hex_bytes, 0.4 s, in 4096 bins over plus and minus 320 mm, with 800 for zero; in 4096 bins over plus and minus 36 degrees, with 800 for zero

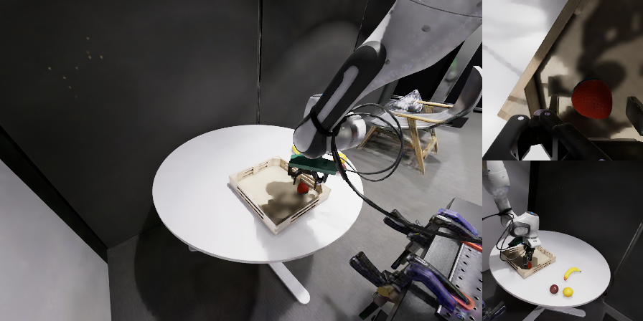R 233 474 498, 1 100 0, -91 2 41, 68. Camera 526, -2 57 82, 100 4 0

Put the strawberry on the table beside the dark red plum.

800801862800800800314
